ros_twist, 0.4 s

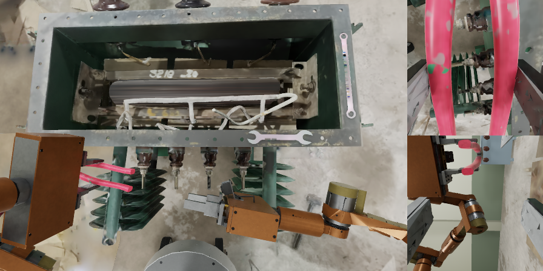R 434 -82 950, 17 99 0, 0 0 -100, 51. L 489 117 961, 6 -15 -99, 99 -14 8, 42. Camera 535 -126 1404, 7 5 -100, 1 -100 -5

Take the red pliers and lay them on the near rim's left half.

right_twist: {linear: {x: 0.000, y: 0.000, z: 0.000}, angular: {x: 0.00, y: 0.00, z: 0.00}}
right_gripper: {position: 0.050}
left_twist: {linear: {x: 0.089, y: 0.018, z: -0.060}, angular: {x: 0.33, y: 0.33, z: 0.32}}
left_gripper: {position: 0.000}
